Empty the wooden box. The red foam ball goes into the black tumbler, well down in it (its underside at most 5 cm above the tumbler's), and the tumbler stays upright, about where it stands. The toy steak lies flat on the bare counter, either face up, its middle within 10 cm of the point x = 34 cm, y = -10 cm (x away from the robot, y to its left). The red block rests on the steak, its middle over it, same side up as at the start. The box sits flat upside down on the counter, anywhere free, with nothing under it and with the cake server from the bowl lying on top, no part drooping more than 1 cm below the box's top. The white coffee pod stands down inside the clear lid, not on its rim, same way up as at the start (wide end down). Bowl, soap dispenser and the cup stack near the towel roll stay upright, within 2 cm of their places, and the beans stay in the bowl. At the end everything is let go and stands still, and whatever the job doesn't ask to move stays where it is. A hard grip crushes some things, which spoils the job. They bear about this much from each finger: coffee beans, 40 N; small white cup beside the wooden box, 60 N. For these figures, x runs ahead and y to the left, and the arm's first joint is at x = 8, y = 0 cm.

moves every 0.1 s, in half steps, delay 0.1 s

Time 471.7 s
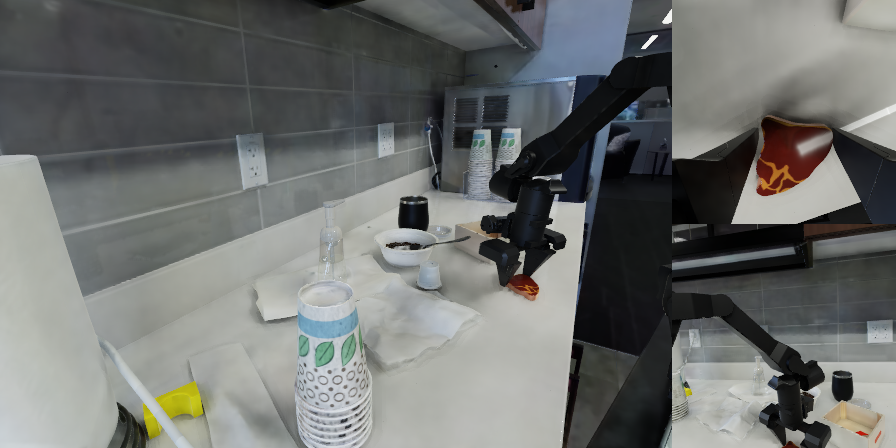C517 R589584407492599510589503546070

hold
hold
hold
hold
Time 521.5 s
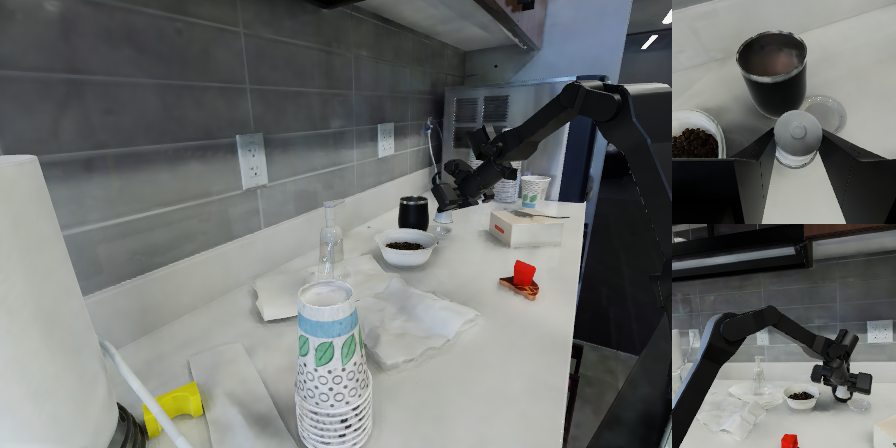C517 R570563469456567560584507554031

R542524551501502502500
R525514530
R510506511
R504500503
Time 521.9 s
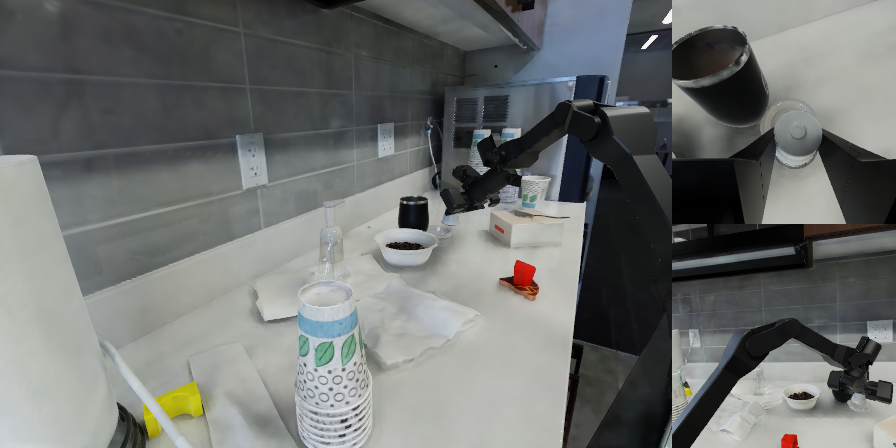C517 R578568480456566561585508553031

hold
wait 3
R494502510
R487506519
R483506519
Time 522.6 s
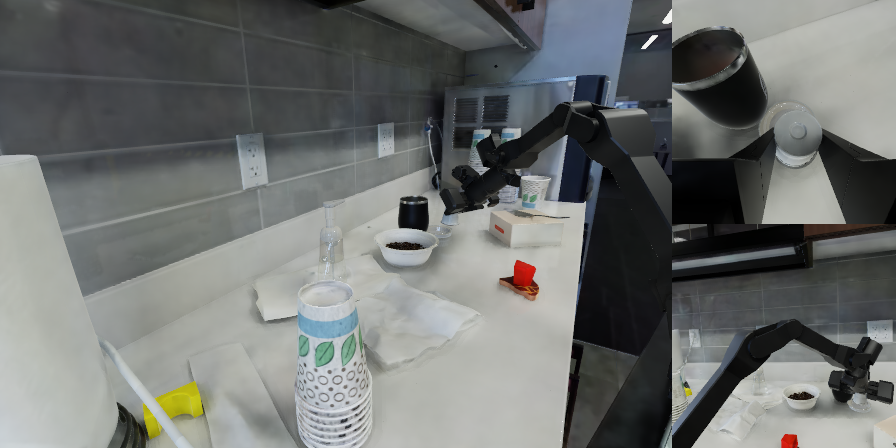C517 R578568481456566561585508553031

R483508519
R483508521
R482510522501498502500
R482510522
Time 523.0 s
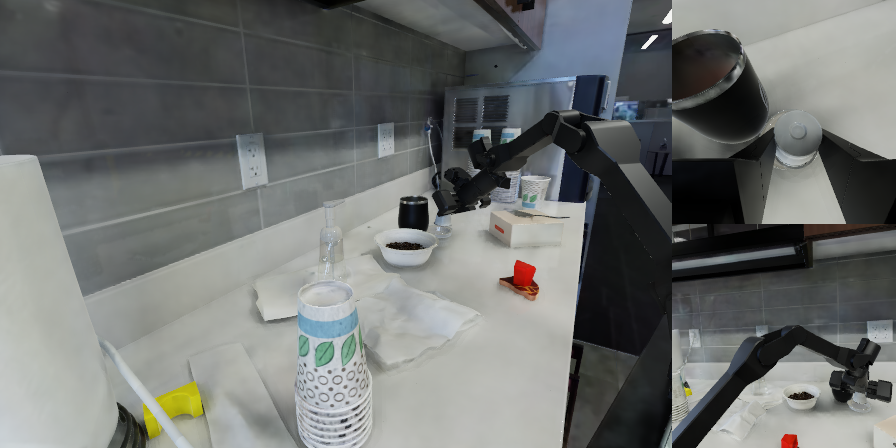C517 R574571486455565561584507553031

R491506513
R496512506
R497522504
R499522503
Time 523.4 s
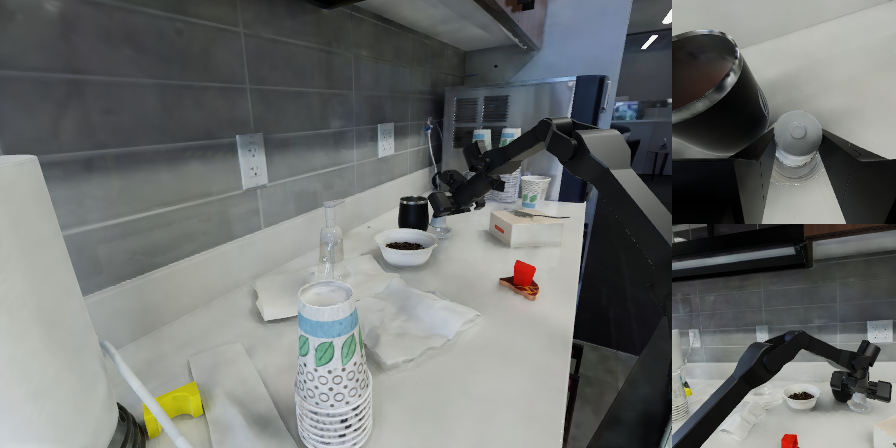C517 R572573488454565561584508554031

R498514501
R500506500
R500502500500502500521
R500502500499502498521
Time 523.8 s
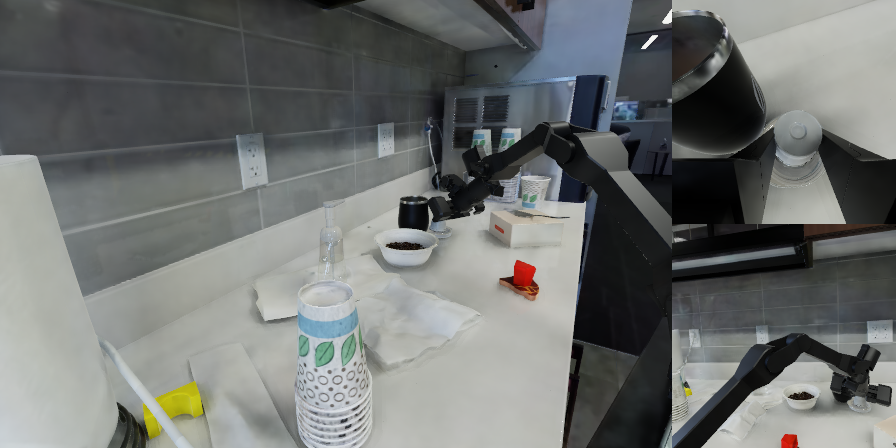C517 R572575488455565561584508554031

R502500499499500498513
hold
R506490495
R508482489
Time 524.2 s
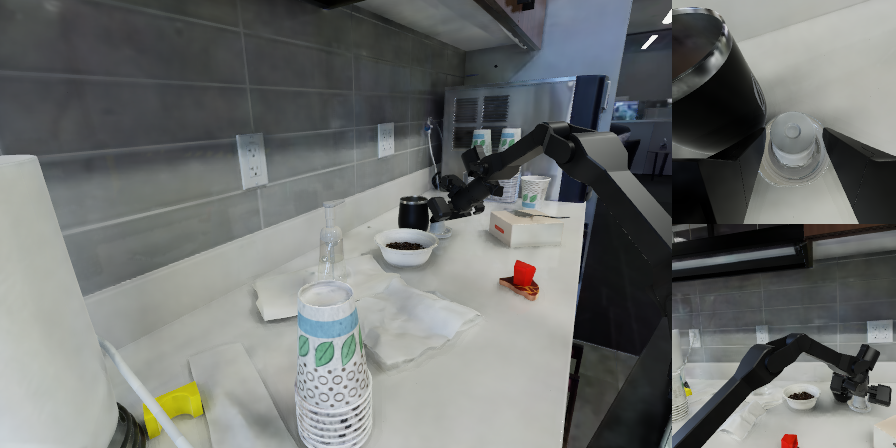C517 R572576488455566561584508554051

R508476489
R507476488
R508478485
R508474485
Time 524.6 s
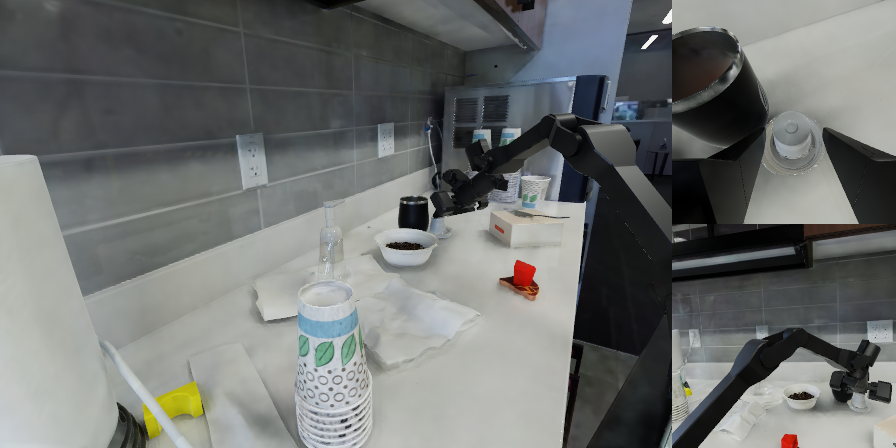C517 R574571486455565561584508554051

R508474485
R506482490
R506484490
R509480487
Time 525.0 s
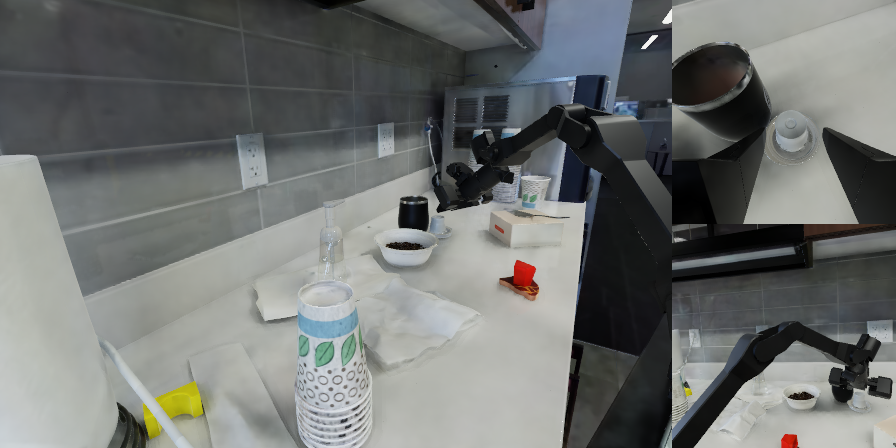C517 R575567484455565561584508554051

R506484488
R502492495
hold
hold
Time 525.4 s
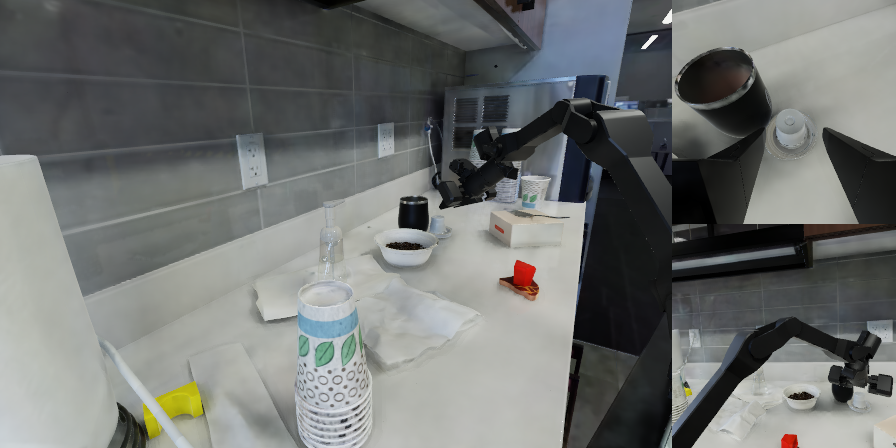C517 R577564482455565561584508553051

hold
hold
hold
hold
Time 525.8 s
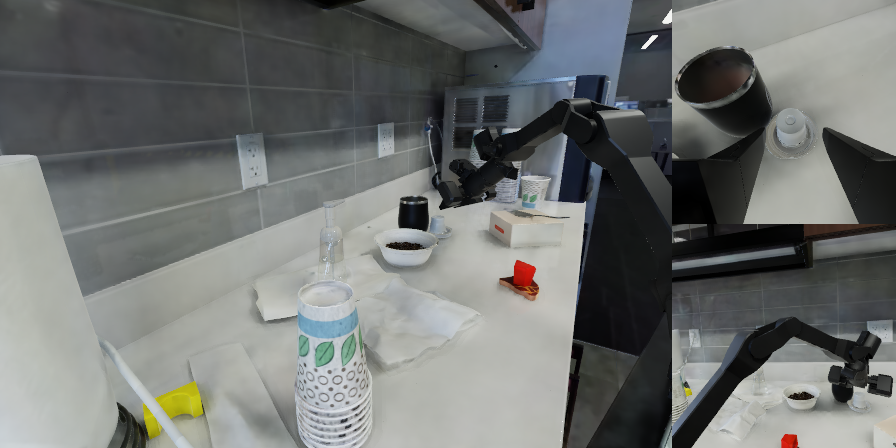C517 R577564482455565561584508554051

hold
hold
hold
hold
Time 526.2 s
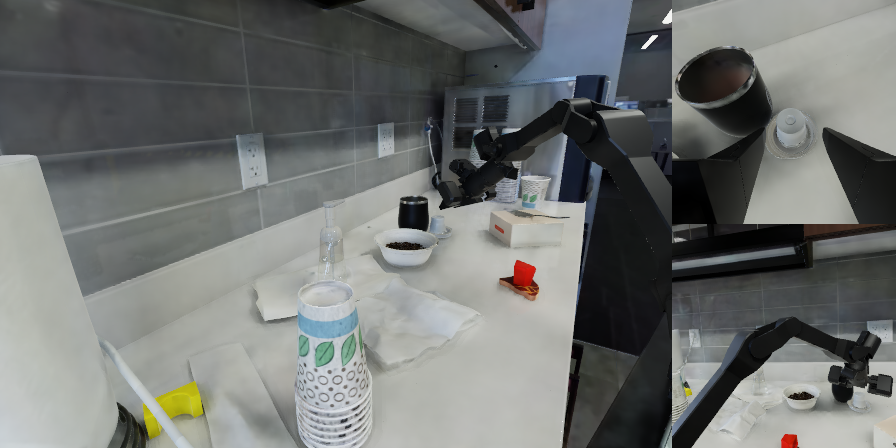C517 R577564482455565561584508554051

hold
hold
hold
hold
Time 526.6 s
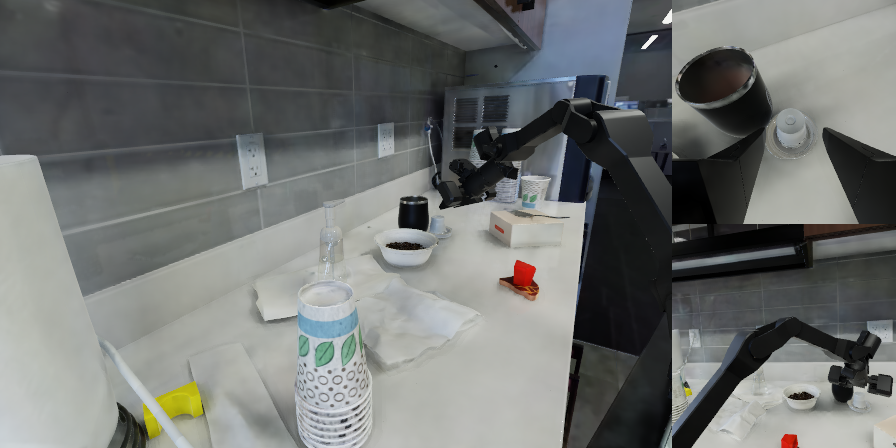C517 R577564482455565561584508554051

done
